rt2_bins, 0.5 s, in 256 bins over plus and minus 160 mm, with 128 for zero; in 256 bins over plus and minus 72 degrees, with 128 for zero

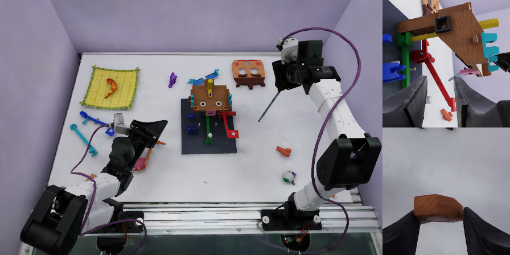R 437 -291 211, 70 9 -71, 27 -95 14, 40. L 295 139 160, 91 -40 -6, -6 -29 96, 27. Camera -164 54 954, 49 -2 -87, -2 -100 1

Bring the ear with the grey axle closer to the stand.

0 174 75 96 176 119 102 255 128 128 128 128 128 128 171
